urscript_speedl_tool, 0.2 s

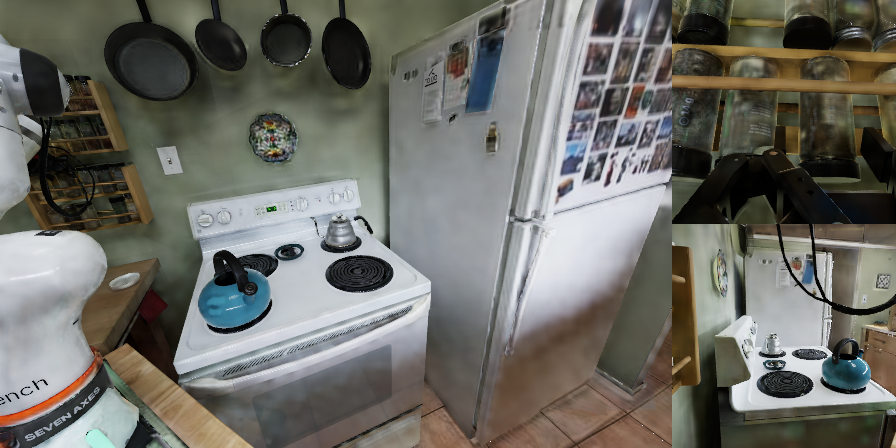R -989 91 898, -27 65 71, -93 1 -36, 59. Camera 502, -3 37 93, 100 8 0

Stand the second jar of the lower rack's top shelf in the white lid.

speedl(in_tool([0.000, 0.001, 0.046, 0.00, 0.00, 0.00]), a=5)
rq_move(83)
